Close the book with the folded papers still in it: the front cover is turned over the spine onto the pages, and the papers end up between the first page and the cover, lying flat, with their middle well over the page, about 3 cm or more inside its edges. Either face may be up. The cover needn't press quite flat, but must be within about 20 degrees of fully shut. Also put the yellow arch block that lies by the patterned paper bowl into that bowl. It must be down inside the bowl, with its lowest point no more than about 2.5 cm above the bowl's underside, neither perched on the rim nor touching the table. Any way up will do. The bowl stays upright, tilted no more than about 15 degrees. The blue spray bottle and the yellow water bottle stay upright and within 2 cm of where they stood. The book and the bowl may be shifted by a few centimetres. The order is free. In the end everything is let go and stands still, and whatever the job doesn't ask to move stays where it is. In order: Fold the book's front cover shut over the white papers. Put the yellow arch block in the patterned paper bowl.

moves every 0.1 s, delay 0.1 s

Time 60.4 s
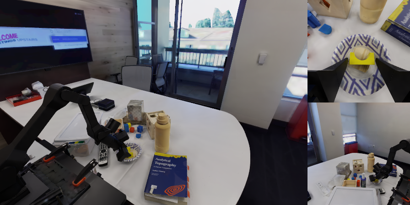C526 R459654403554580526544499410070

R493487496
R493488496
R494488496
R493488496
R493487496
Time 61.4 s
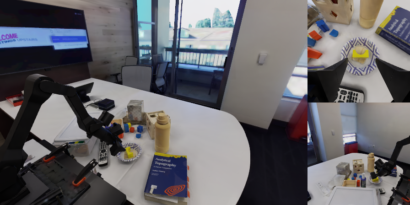C526 R454642400555580526544499410070

hold
hold
hold
hold
hold
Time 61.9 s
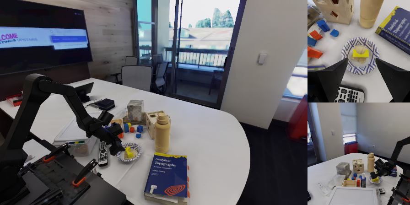C526 R453642400555580526545499410070

hold
hold
hold
hold
hold
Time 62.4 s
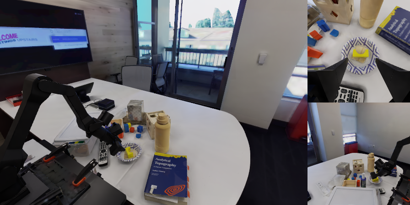C526 R453642400555580526545499410070

hold
hold
hold
hold
hold
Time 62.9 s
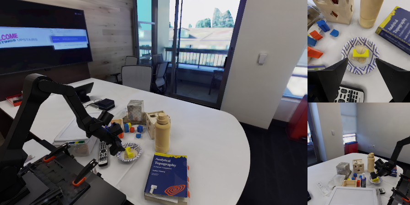C526 R453641400555580526545499410070

done
